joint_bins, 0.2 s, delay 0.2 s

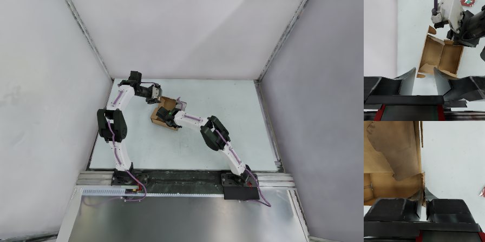R joints 53 134 108 -52 39 69, 353 38 43, 61 -24 -75, -34 -94 2, 8. L joints -5 115 99 -50 53 88, 454 152 179, 18 -82 -54, -92 6 -40, 53. Camera -179 2 985, 50 2 -87, 1 -100 -1

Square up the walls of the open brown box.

128 128 128 128 128 128 2 118 116 111 140 74 65 255
